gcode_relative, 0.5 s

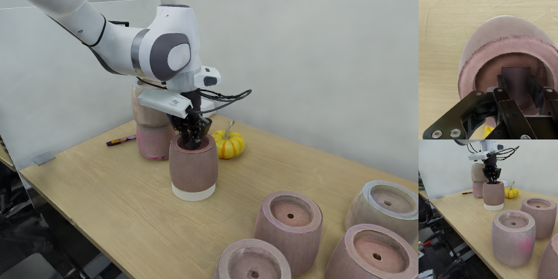R 559 47 156, 7 -1 -100, -1 100 -1, 31. Camera 76 -368 556, 69 50 -52, 59 -81 0

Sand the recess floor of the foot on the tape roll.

G91 G1 X-0.8 Y-21.7 Z1.6 A0.0 B0.0 C0.0 S0.0
